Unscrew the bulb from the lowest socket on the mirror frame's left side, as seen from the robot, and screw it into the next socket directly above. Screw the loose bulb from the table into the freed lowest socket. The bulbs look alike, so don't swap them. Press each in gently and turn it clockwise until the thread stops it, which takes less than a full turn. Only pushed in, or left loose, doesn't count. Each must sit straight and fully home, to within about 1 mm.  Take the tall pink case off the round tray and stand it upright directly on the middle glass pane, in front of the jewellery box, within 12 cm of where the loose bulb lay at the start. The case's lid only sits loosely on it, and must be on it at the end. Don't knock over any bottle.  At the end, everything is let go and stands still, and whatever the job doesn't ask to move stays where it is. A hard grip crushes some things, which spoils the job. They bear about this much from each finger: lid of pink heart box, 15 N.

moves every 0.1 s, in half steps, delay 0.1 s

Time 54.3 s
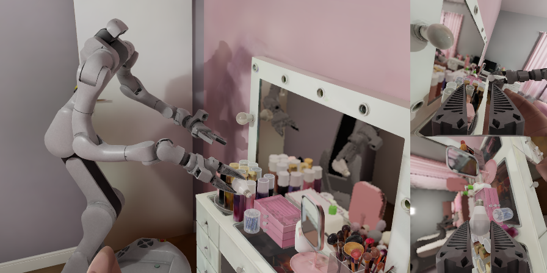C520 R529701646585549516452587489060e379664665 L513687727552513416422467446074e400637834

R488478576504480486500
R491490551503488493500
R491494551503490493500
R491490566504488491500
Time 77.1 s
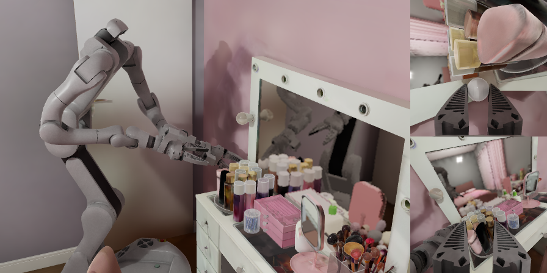C520 R498690694595532505496529404079e336645670 L542727741586551503449586506063e431654802

L500500496517502506500
L502500496517502506500
L502500496516502508500
L502500496513500506500e505504480
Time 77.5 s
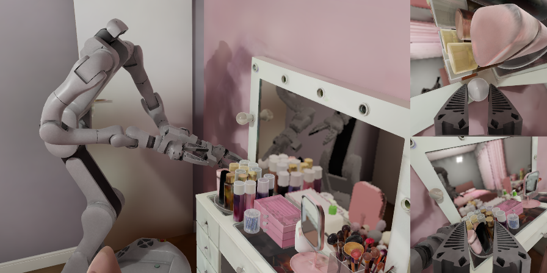C520 R498690694595532505496529404079e336645670 L542727741584554510445582518063e436654798

L502500496511500505500e494510480
L498502495507502503500
L498500495
L500500496
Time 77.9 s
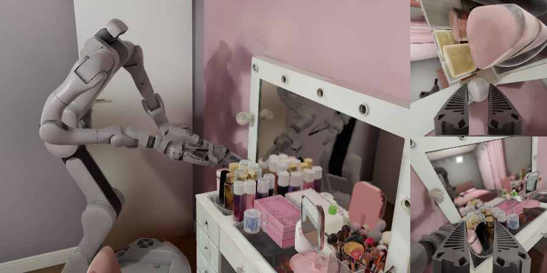C520 R498690694595532505496529404079e336645670 L542727741582556513443579521063e437654796

L500500496
L498500495
L498500495
L500500496
L500500496
L498500495504502502490
L498500495505502503490
L498500495507502503490
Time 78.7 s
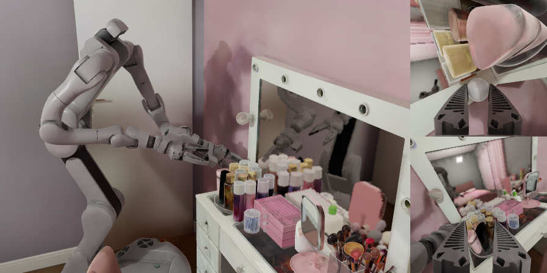C520 R498690694595532505496529404079e336645670 L542727741582556513442578523063e438654795

L499500497508502506490e494506488
L500498496508502506490e490508489
L500500500500500500490
L500500500500500500490
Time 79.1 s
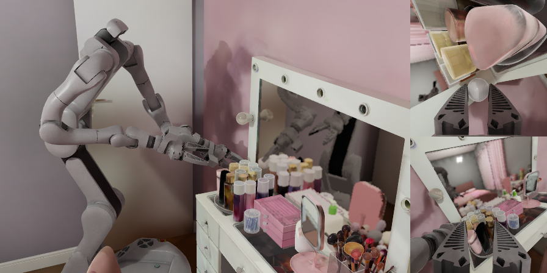C520 R498690694595532505496529404079e336645670 L542727741580558515440576526063e438654795

L497498501
L502490505
L502490505
L503492504502500501490
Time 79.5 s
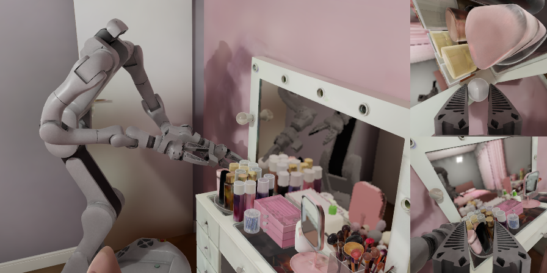C520 R498690694595532505496529404079e336645670 L542727741580559515440575526063e437654795

L504494502506502501490
L504494502508502502490
L500500500500500500490
L500500500500500500490
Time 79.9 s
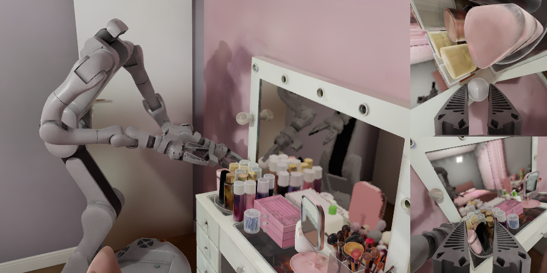C520 R498690694595532505496529404079e336645670 L542727741579560515439574528063e438653795

L497498501
hold
hold
hold
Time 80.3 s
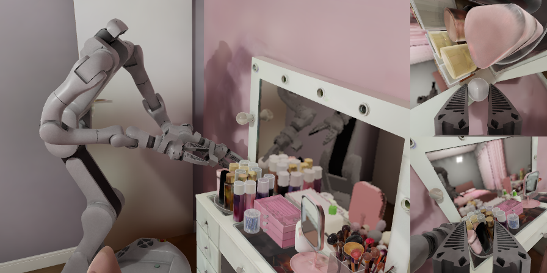C520 R498690694595532505496529404079e336645670 L542727741579560515439574528063e438653795

L498498499500500500518
L500500500500500500518
L500500500500500500513
hold
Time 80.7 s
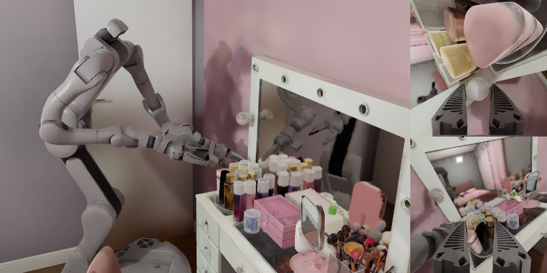C520 R498690694595532505496529404079e336645670 L542727742579560516439574528077e438653795

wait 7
L478482496
L455468492
L443460495
L440460500496498498500e446518521
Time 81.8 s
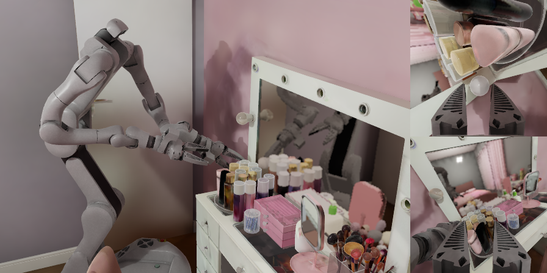C520 R498690694595532505496529404079e336645670 L537722740579559516439574528077e437654797

L441460503495498497500e429524520
L435474511487496498500
L446466525482494496500
L464456538482492491500e424504544
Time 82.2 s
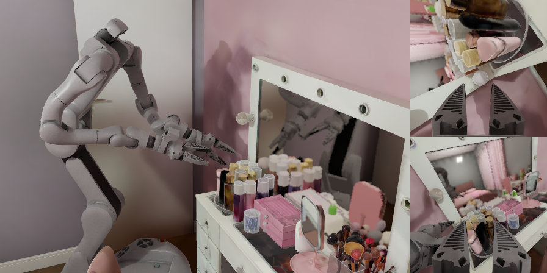C520 R497690694595532505496529404079e337645670 L526711743581557513441579520077e425656803

R501510512496504505500 L471454544480492491500e413502543
R503518521491508509500 L460464538477494492500
R507520523493506510500 L464472534479494492500
R509524528492510512495 L471464544480492491500e425488537
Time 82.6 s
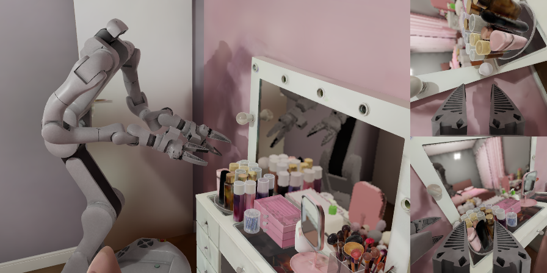C520 R497693698593536501491525404079e338646675 L521701751585552510447585504078e411655811

R508532539487514514495 L471456548478492490500e410486537
R509530537490512513500 L462470533481494493500
R512530536489514515500 L465468532479494492500
R509518522493508510500e528508533 L480478524486496496500e445486518
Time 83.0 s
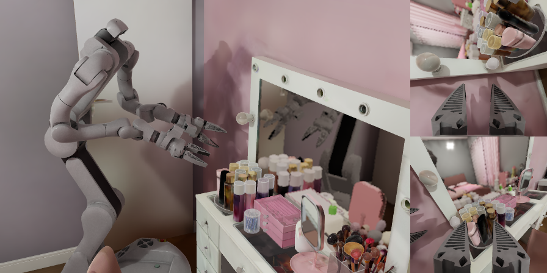C520 R498700705589545488480515403074e343647684 L517692759588547507454588488078e399652818

R511520529493508510500 L477474529487496494500e440480520
R506514516495508506500e528512515 L481488513490498498500e460486514
R506504512e519516492 L487498505e486492507
R507508508496504505500 L491490509493498497500
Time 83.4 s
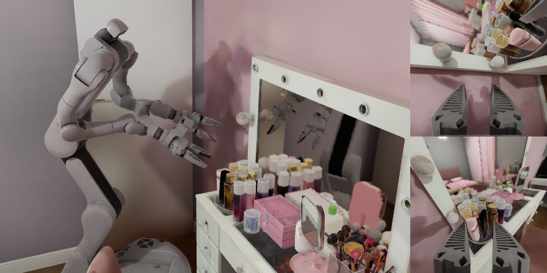C520 R499702709586549483475512404074e348648689 L514688763589545507457588482078e391649821

R506506510494502504495e519508507 L491488509493498497500e473490505
R506502507497500501495e515512492 L492496503e481496502
R506516520494506508495 L486482516490498498500
R506516520494506508500e533508520 L490478517491496496500e464484512
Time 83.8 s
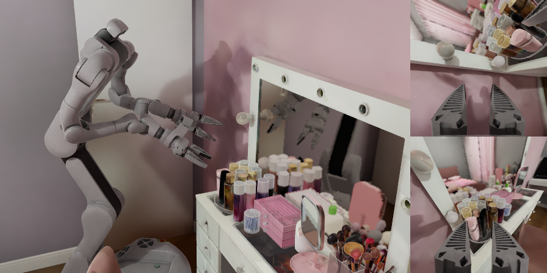C520 R499705711583552479471507404068e352650689 L513685767590543506460588476078e387648822

R509502513e523514498 L489494504e477492502
R508514519493508506500 L486482516489498495500
R506514520493506506500e534506521 L488480516489498495500e459478512
R509508522496504505500 L481486511491498496500
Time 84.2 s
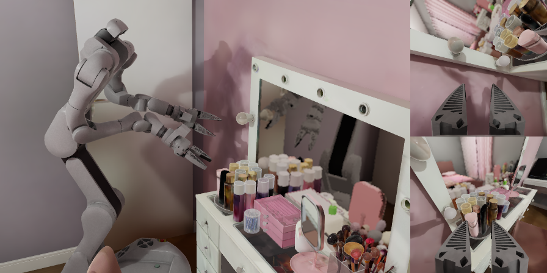C520 R499708716580554474468502405067e358651694 L511681770591540506463588470078e381644824

R515520520495506506500 L485486513490498498500
R516530532494506508500 L487484514490498498500
R519524529496506505500 L489486510493498497500
R518516522496506503500e530478549 L489490508495498497500
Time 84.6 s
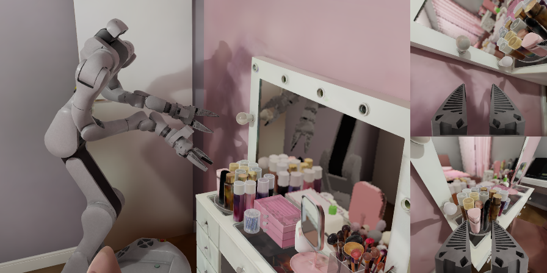C520 R501713720576557469464497407067e364651699 L510678773592538505466587465078e375641825

R515512516e519476544 L493494506495498497500
R508514517 L495496502
R506514510 L498500499
R509512504
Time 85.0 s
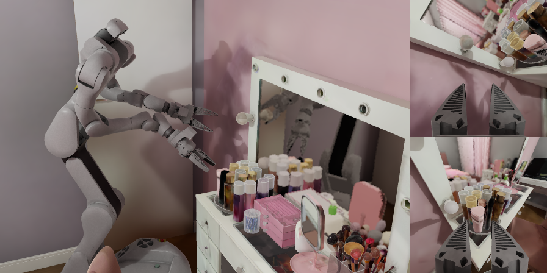C520 R503717723575558467462495407067e368648705 L508677774593537505467587463078e372640825

R511506505
R511506505
R512506503e509494513
R512506503e509492513
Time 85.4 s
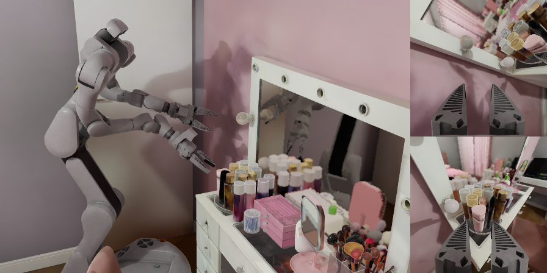C520 R504718724575557467463495407067e370648706 L508677773593537505467587462078e372640825

R506506505
R503504504
hold
R505498498
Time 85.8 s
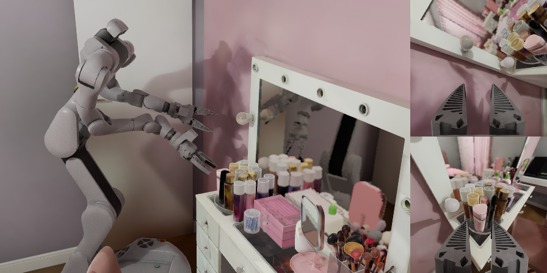C520 R504719725575558467462495407067e370647708 L509677773593537505468587462078e372640825

R505498498
R503498499
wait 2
R516520494
R528542487
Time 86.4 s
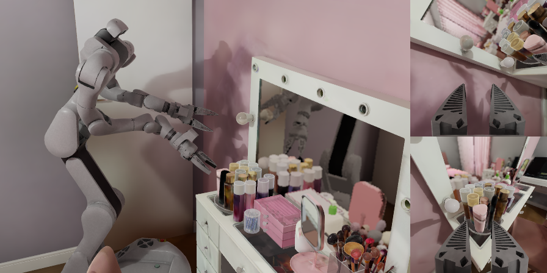C520 R506721724575557467462495407067e372648708 L509677773593537505468587462078e372640825

R537546487
R538536489
R536526490
R528522491
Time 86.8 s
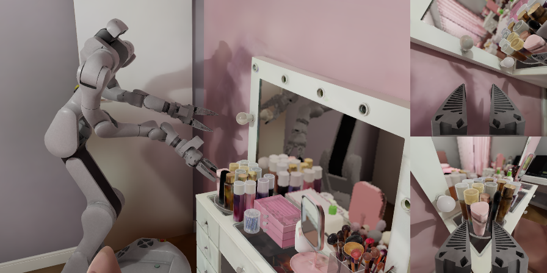C520 R513729721575557467462495407067e379649707 L509677773593537505468587462078e372640825

R520516494
R515514496
R512512497e520512485
R511510496e518512484
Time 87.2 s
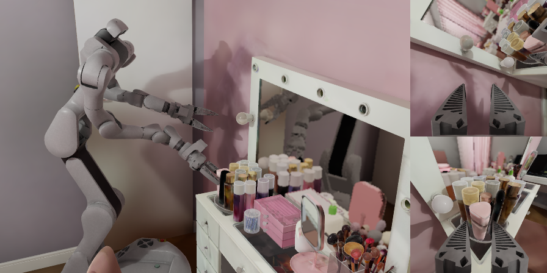C520 R516732720575558467462496407067e384651706 L509677773593537505468587462078e372640825

R513506491
R509508495
R507510494
R506510496
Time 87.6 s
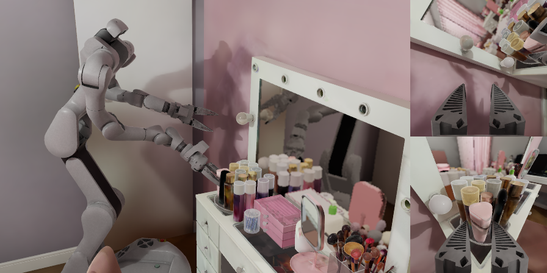C520 R518733719575557467463495407067e386652705 L509677773593537505468587462078e372640825

R505508498
R503506499499500502495
R500504500499500502495
R497502501502500501492
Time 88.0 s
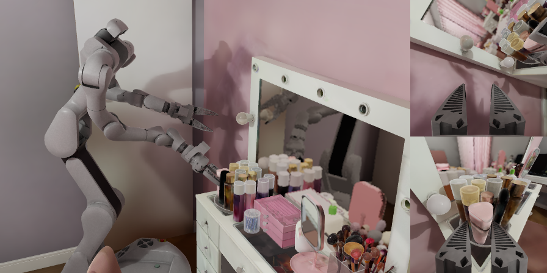C520 R519733719575557467463495407061e388652705 L509677773593537505468587462078e372640825

R496504500502500501492
R496506500499500502492
R494508499499500502492
R494508499499500502495
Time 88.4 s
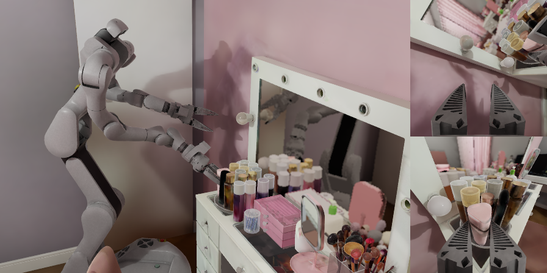C520 R520733719575557467462496407055e388652705 L509677773593537505468587462078e372640825

R494506499501500503495
R494506499501500503506
R494508499
R496506500
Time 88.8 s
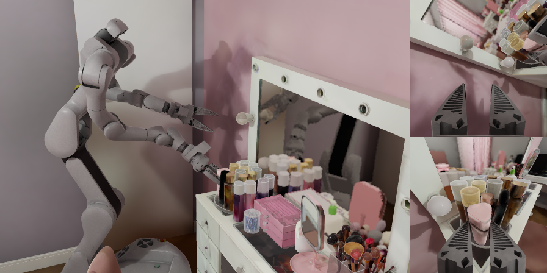C520 R520733719575557467462496407055e387652705 L509677773593537505468587462078e372640825

R496506500
R496506500
R496506500
R496506500
R496506500
R496478500
R496452500
R480438491
R462440482
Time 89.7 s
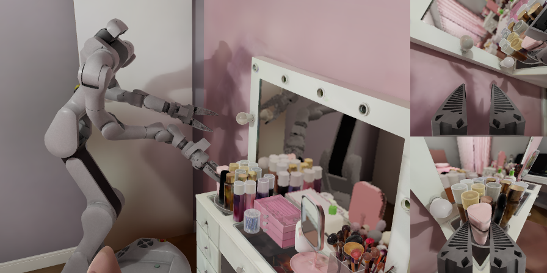C520 R518726718575558467463496407055e382652704 L509677773593537505468587462078e372640825

R443462471
R434482467
R430490465
R453492478
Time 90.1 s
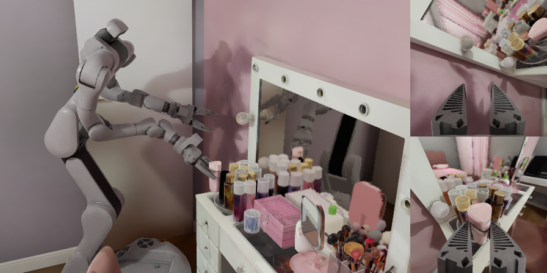C520 R506721712574558467462496408055e370652701 L509677773593537505468587462078e372640825

R479494492e477494498 Le502500501
R483492474e471498486
R473488450
R463490434498498499500
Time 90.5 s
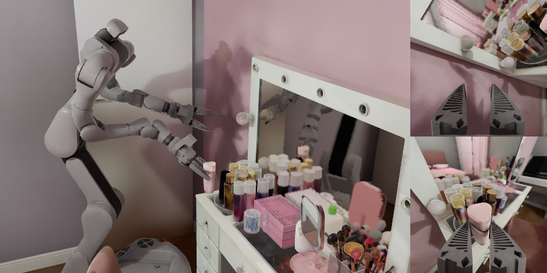C520 R502720706575558467462496408055e363652697 L509677773593537505468587462078e372640825

R474494461
R498498457500496500500
R518498442
R523494427501496498500e493504486
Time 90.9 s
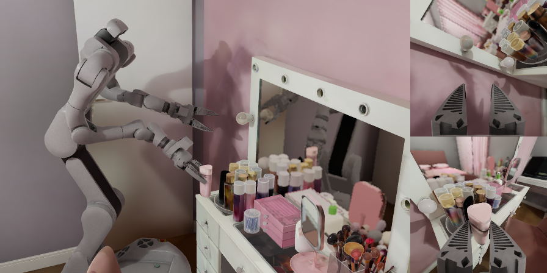C520 R500720695575558468464495407055e358653691 L509677773593537505468587462078e372640825

R516494457e494496499
R513496458
R524496445500496500500
R532494431
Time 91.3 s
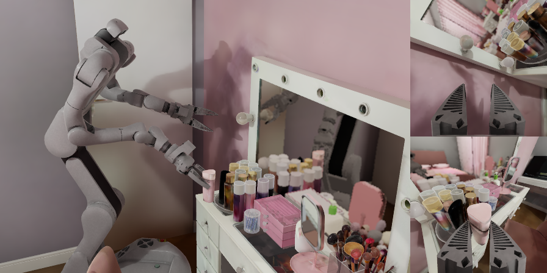C520 R503721684575559470466495406055e358654688 L508677773593537505468587462078e372639825

R528490456
R529490458499496497500
R532492446501494498500
R537490431
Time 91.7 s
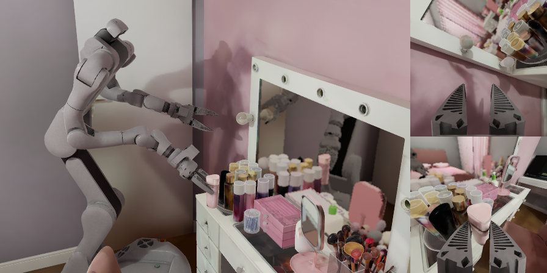C520 R508722673576559472468495405055e360656683 L508677774593537505468587462078e372639825

R527488457
R529488458499496497500
R532492446501494498500
R537490431
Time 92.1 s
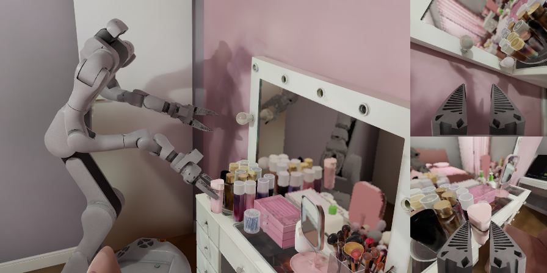C520 R512723662576559473471495405055e363659678 L508677774593537505468587462078e372639825

R529490458499496497500
R529490458
R530496446501496498500
R534494432499494497500
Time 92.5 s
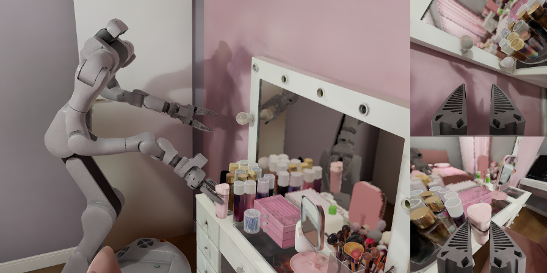C520 R517722651577558475472496404055e367661672 L508677774593537505468587462078e372639825

R525494456
R525494456
R532496446500496500500
R536496433
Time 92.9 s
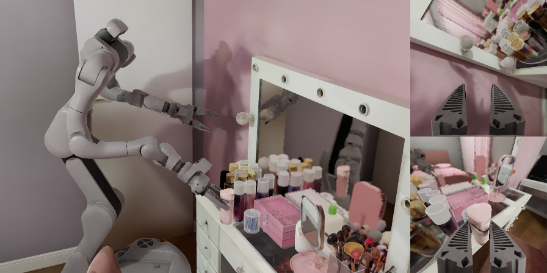C520 R522723640578558477475496403055e372663666 L508677774593537505468587462078e372639825

R528494456498496499500
R534496461
R545500452501496498500
R553498443
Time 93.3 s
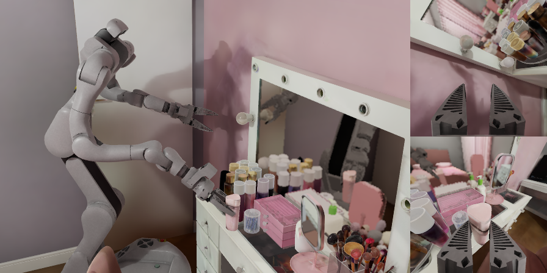C520 R528725630578559479477495403055e378664660 L508677773593537505468587462078e372640825

R539492463499496497500
R552494478
R567502481
R580502480
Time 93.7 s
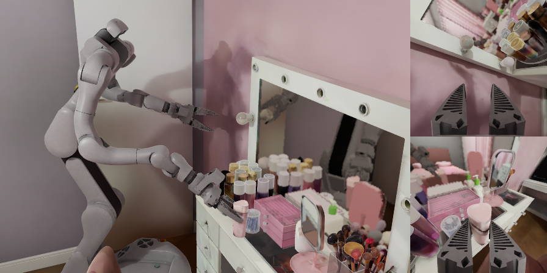C520 R536727624578559480478495403055e387664656 L508677773593537505468587462078e372640825

R561492487
R558494494
R562500500
R562498500
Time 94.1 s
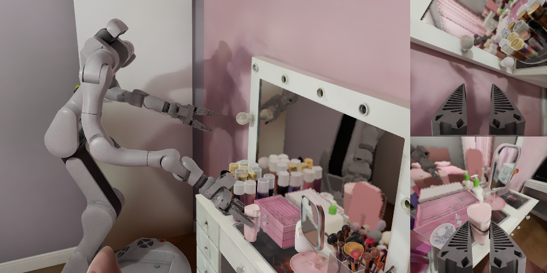C520 R546730622578559480478495403055e398664655 L508677773593537505468587462078e372640825

R554492503
R545492503
R531490504
R525494503
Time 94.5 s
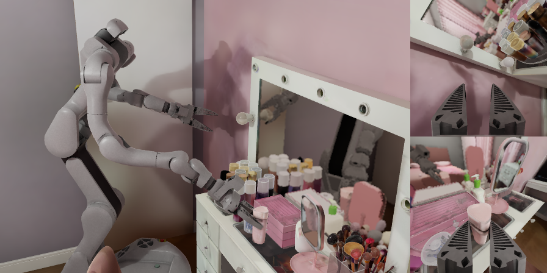C520 R553731621578559479478495403055e406663656 L508677773593537505468587462078e372640825

R522500506
R520500505
R518498504
R518498504
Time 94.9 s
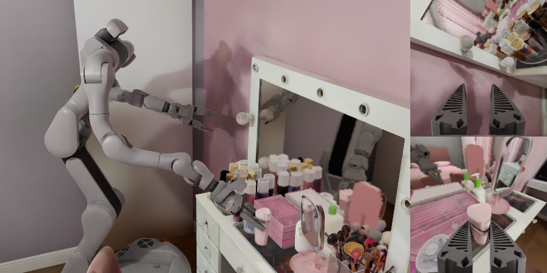C520 R555733621578559479478495403055e408662656 L508677773593537505468587462078e372640825

R517498506
R517496506
R515494505
R514490504
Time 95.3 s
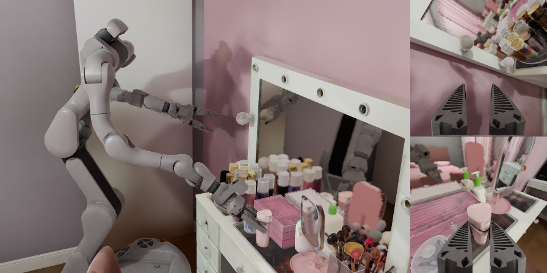C520 R556735621578559479478495403055e410662656 L508677773593537505468587462078e372640825

R511488505
R511488505
R511490505
R507492503
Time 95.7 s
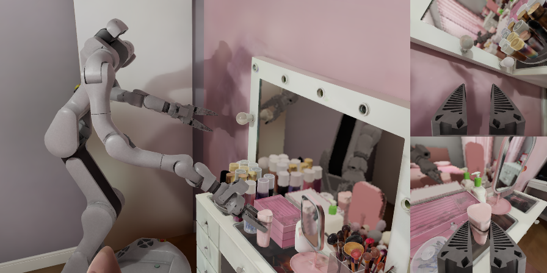C520 R557734622579558480478495403055e411662656 L508677773593537505468587462078e372640825

R504496502
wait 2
R502502501
R500504500
R498508499
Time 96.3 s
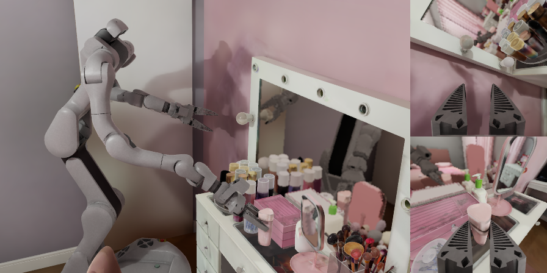C520 R558734622579558480478495402055e411662656 L508677773593537505468587462078e372640825

R500508500
R500506500
R500504500
R498504499
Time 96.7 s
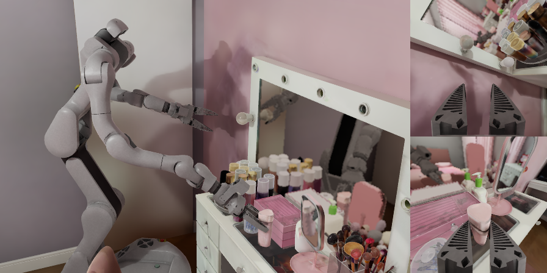C520 R558735622579558480478495402055e411662657 L508677773593537505468587462078e372640825

R498504499
R498506499
R498506499
R500506500
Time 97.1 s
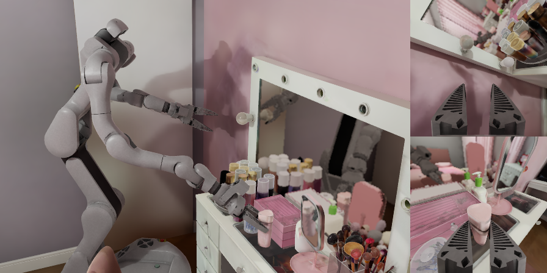C520 R558735622579558480478495402055e411662657 L508677773593537505468587462078e372640825

R500506500
R497506501
R496508500
R496508500
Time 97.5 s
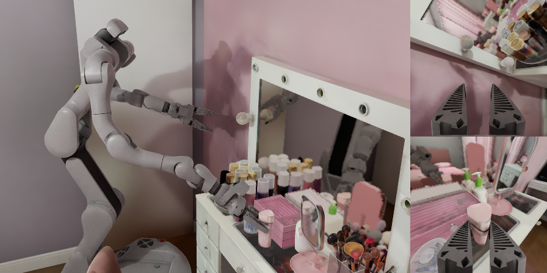C520 R558735622579557480478495402055e412661657 L508677773593537505468587462078e372640825

R496510500
R496512500
R500500500
R500500500500500500500
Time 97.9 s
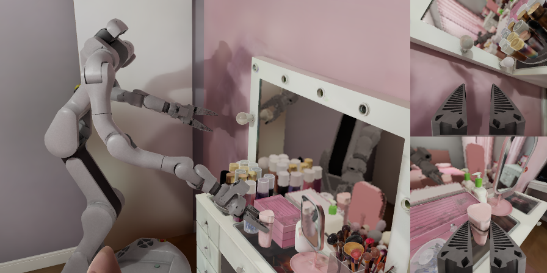C520 R558735622580557480478495402055e412661657 L508677773593537505468587462078e372640825

hold
hold
R498504499
R498504499500500500521
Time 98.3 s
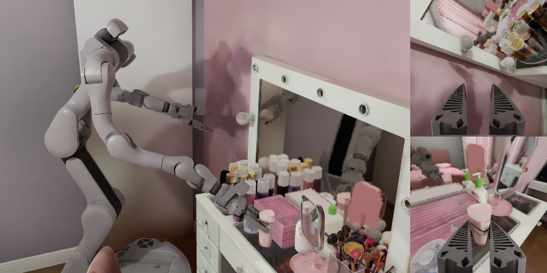C520 R559735622580557480478495402055e412661657 L508677773593537505468587462078e372640825

R498502499500500500521
R498502499500500500514
hold
hold
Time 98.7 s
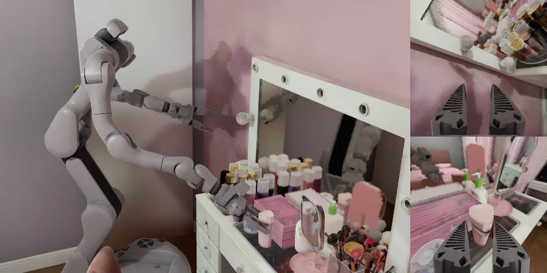C520 R559735622580557480478495402074e411662657 L508677773593537505468587462078e372640825

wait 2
R480488504
R463476509
R440462509
R428452512
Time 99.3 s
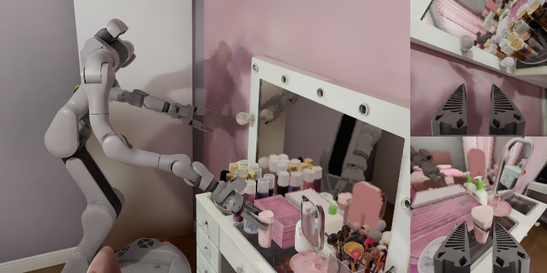C520 R553730623581556480479495402074e404663656 L508677773593537505468587462078e372640825

R435442511
R445438509
R462446506
R471458504
